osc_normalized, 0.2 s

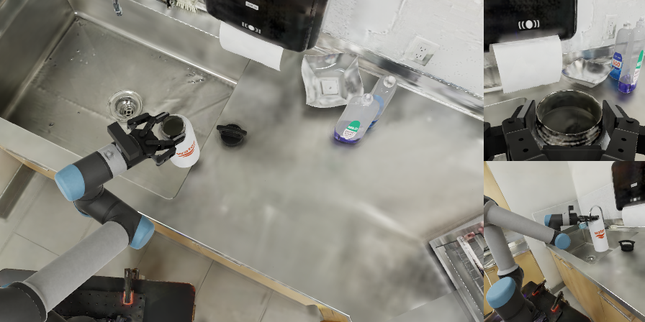R 547 -254 512, 64 -72 -27, -75 -67 0, 61. Camera 113 -452 1628, 30 2 -95, 6 -100 0

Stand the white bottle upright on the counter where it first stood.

[-0.126, -0.409, -0.085, 0.006, 0.002, 0.008, 0.52]
